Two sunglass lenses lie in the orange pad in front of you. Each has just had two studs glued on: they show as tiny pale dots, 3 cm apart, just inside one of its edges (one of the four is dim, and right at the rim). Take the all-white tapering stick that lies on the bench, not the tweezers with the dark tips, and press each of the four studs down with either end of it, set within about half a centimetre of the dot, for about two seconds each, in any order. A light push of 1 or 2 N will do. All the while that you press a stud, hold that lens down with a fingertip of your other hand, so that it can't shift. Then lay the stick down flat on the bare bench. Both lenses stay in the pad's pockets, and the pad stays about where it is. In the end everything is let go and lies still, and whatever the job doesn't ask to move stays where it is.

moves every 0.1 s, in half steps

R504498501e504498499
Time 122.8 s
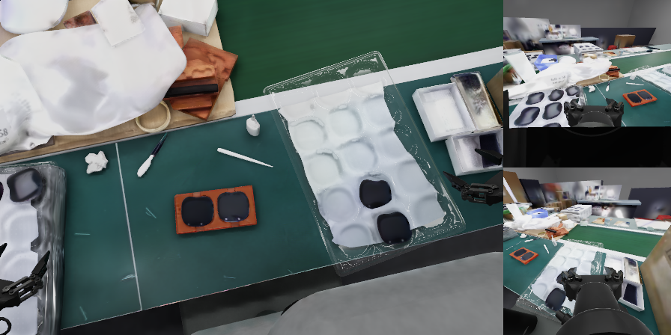C574 R611720321455561565583501556089e605695194 L394716276515556581599497484089e447694161

R511494507502498494500e519488497
R521486514504494486500e540474496
R528480518503490480500e564458494
R530472527505488474500e580442496
R528466536508484471500e593426500
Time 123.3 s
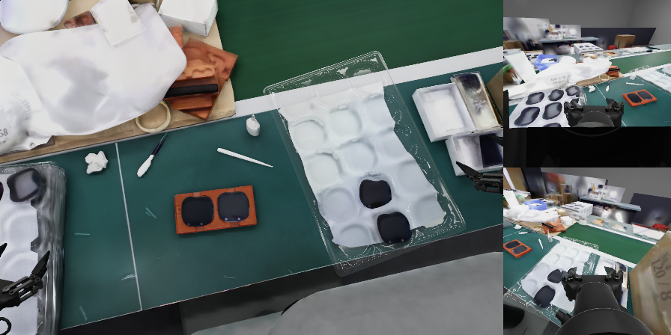C574 R617714327460563567579486560089e617687194 L394716276515556581599497484089e447694161

R515460545508480471500e603410509
R498458553508476471500e612396523
R475460562509470473500e612384540
R449466567508468477500e609376558
R422476568507466481500e599372578
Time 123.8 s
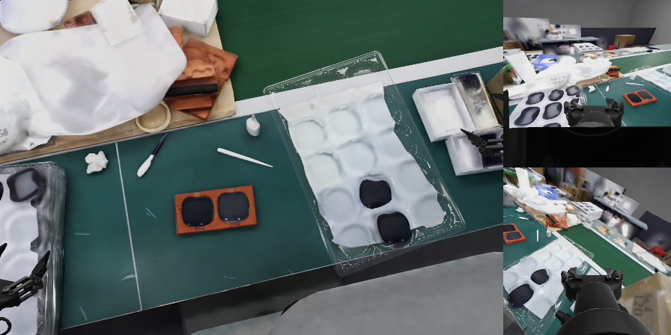C574 R615703342461564566562466570089e640665200 L394716276515556581599497484089e447694161

R390490566506462487500e587372600
R363506557504462493500e572378618
R340524543500464500500e555388635
R320542525496464507500e537404648
R310556506491466510500e518422660
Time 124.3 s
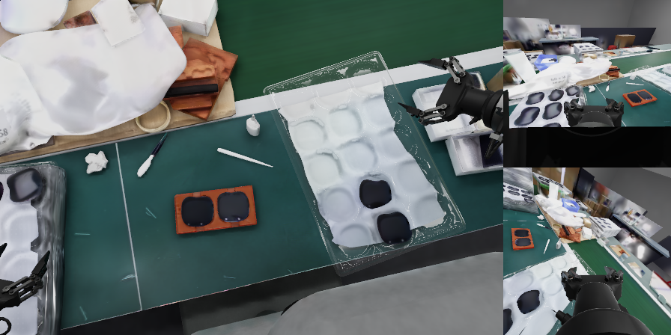C574 R577702357441559556539460583089e655637232 L394716276515556581599497484089e447694161

R307568486488472515500e500442663
R306576467485476519500e484464661
R313582449480480520500e469486655
R323584435478484521500e458506644
R339580427476488521500e451520630
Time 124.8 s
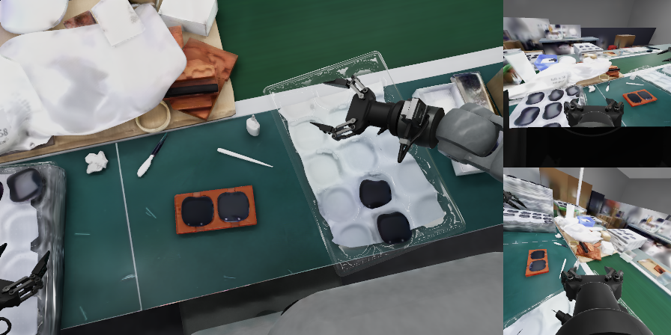C574 R533717350424552539532477592089e651631268 L394716276515556581599497484089e447694161

R359578423475492518500e448530612
R375570424477494517500e448538594
R395560427478496513500e451538576
R420548435481498509500e458534557
R441536449486500507500e469528539
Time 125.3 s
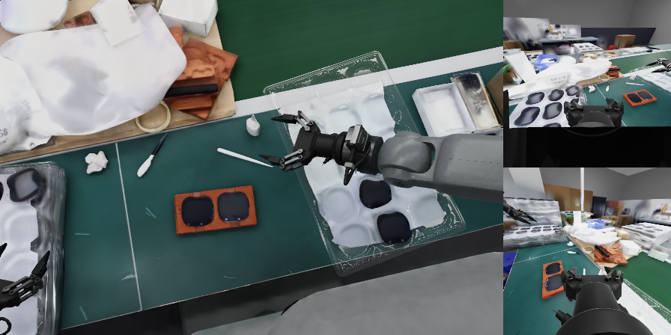C574 R508730336417548530533497594089e640638287 L394716276515556581599497484089e447694161

R466526464491500504500e479518523
R483512479e491508510
R494506490
R500504494
R499504496
R499504496
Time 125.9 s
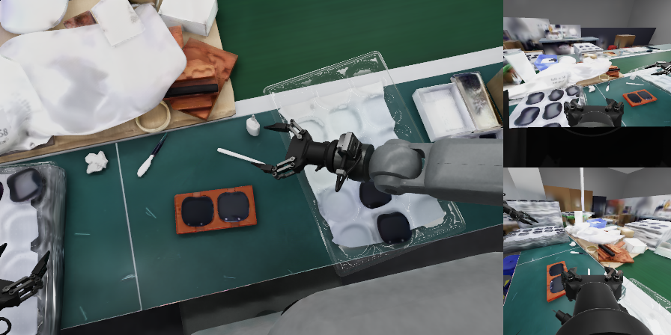C574 R505732333417547529532500595089e638639290 L394716276515556581599497484089e447694161

R499502496
hold
hold
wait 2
R496504501500500500460 L508502508500508500460
R493508502500500500460 L516504517500518500460
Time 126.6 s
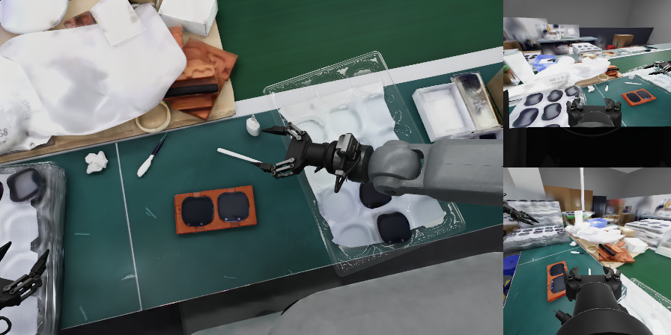C574 R504733332417547528532500595070e637640290 L396716277518556581598497480069e443693161

R486516505500500500460 L532510529499534502460e422462490
R483520510500500500470 L542514538499544502460e396448493
R479526509500498500482 L553526541497554503460
R477528510502500501491 L559528542498560501464
R477530508 L560526547498560501480e371444557
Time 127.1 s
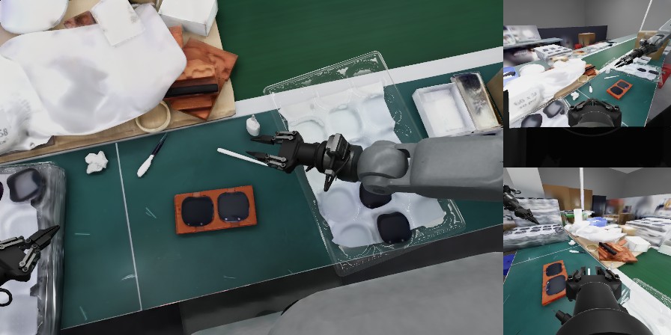C574 R500738334417547529533500594031e633644295 L409719287551557565579500439002e419684167

R476532506 L559528544497560503495e368428569
R477532508 L559536536495562505500
R479534509 L559536534497562503500
R480534507 L557534536497560503500e418458623
R481534508 L559534536497560503500e442476634
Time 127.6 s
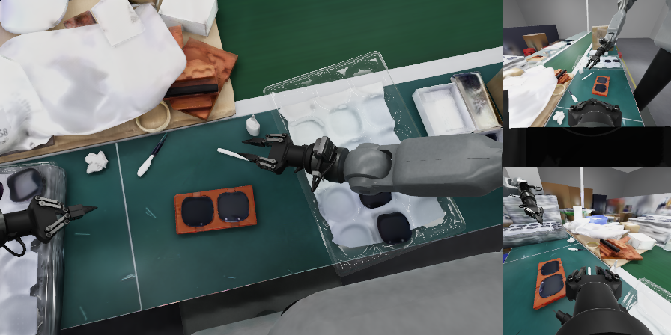C574 R495746336417547529533500595031e626649300 L425726297575559528534501406000e394672192

R482530506 L556536529497562503500
R486528505 L560536532499562504500
R489520503 L558536532499544504500
R493514504 L557540525497528503500e497490588
R495506505 L549534517498514501500
